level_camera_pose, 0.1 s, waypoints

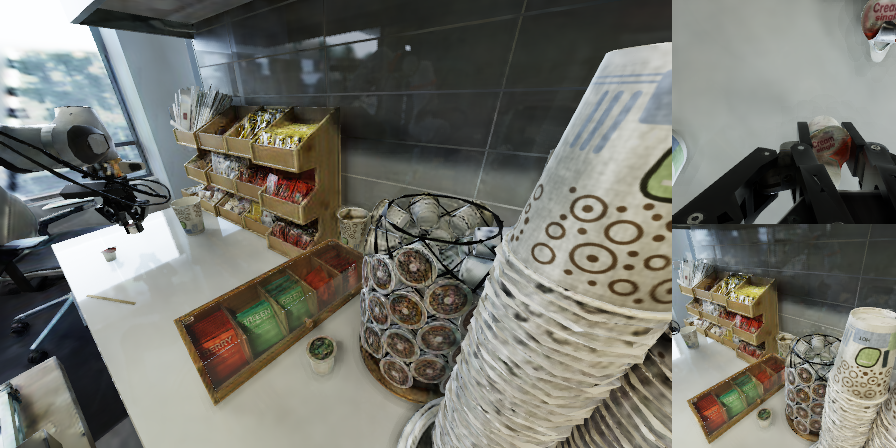R -640 359 671, 1 100 1, -98 1 -20, 28. Camera 414, -1 47 88, 100 2 0
R340590418501600501402501480028

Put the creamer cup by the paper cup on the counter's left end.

R329590425501600500403501477000
